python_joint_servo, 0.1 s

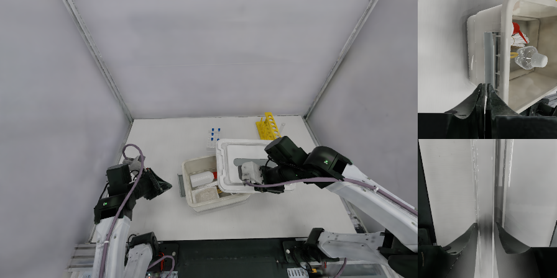R joints 46 72 79 -70 -14 -43, 170 -105 227, 13 48 -87, 99 1 15, 16. L joints 12 43 42 -45 33 -27, 212 242 178, 68 -41 -61, 16 -73 66, 0. Camera -76 73 802, 63 0 -77, -2 -100 -2
right.servo_j([0.798, 1.265, 1.381, -1.225, -0.246, -0.759])
right.gripper.move(0.016)
left.servo_j([0.212, 0.757, 0.726, -0.782, 0.582, -0.474])
left.gripper.move(0.000)

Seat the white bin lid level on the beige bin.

right.servo_j([0.929, 1.417, 1.544, -1.217, -0.186, -0.680])
right.gripper.move(0.000)
